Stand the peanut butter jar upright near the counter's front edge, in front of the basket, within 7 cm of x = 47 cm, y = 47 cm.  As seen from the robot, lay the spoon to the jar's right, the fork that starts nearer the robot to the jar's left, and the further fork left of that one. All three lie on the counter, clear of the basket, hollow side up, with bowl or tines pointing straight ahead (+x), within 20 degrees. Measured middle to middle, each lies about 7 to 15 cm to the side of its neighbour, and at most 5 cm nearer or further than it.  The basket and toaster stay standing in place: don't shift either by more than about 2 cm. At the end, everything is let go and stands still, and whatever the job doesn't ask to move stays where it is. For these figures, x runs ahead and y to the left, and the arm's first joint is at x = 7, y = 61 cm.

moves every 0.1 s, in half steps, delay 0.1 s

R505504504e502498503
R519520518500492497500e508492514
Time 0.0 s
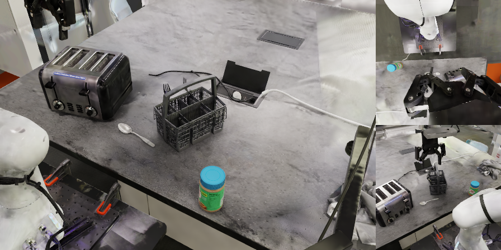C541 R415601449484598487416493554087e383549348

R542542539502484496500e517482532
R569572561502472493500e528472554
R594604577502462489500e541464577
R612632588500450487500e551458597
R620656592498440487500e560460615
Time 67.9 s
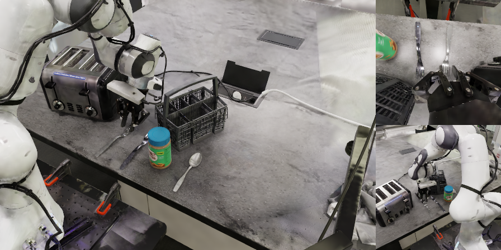C541 R445712488471592474415488552036e439565427

R494510505
R497504502
hold
hold
R499464498501500502509
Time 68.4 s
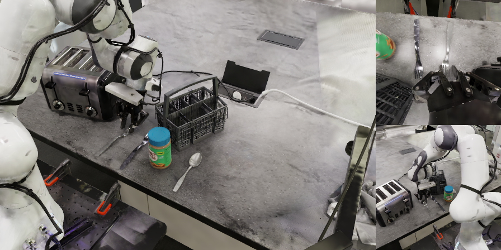C541 R444714488473593473415490551036e439565427

R498432494501500502509
R497390472511500492523
R493354448518500481517
R483336415525500473539
R481372416520500480530
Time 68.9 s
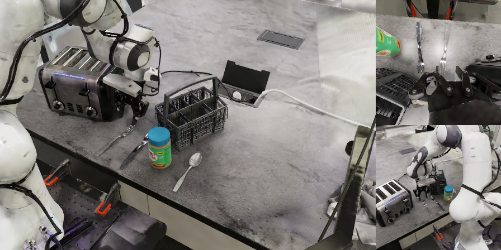C541 R445703490478595479414491550062e433558421

R478376399523498477522
R484420417516498485512
R490452434513498490500
R495476454506498495500
R495490471
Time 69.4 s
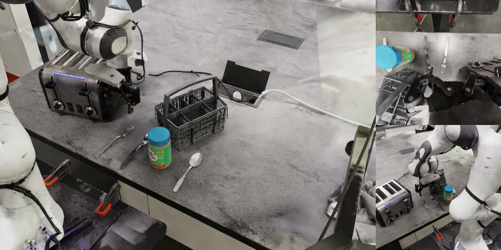C541 R443685480490599488414498550088e414544404

R495496481505498504500
R496498485505498504500
R499496488
R500494490
R499492496
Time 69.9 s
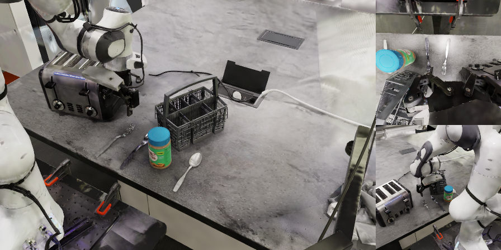C541 R442685477490599490413496550088e412543402

R497494500
hold
hold
hold
hold
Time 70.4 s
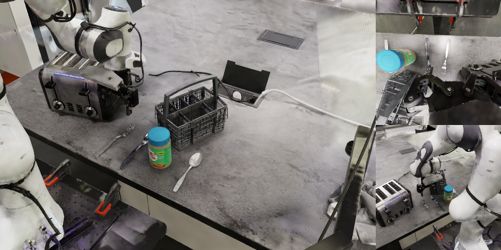C541 R442684477490599491413496549088e410542401

hold
hold
hold
hold
hold
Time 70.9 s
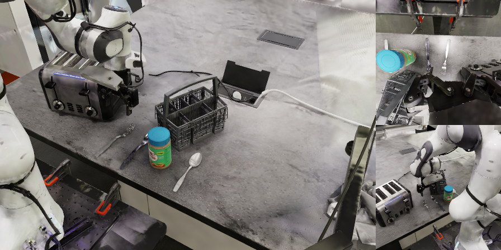C541 R442684477490599491413496549088e410542401

hold
hold
hold
hold
hold
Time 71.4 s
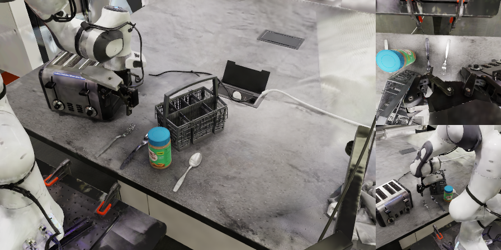C541 R442684477490599491413496549088e410542401

done
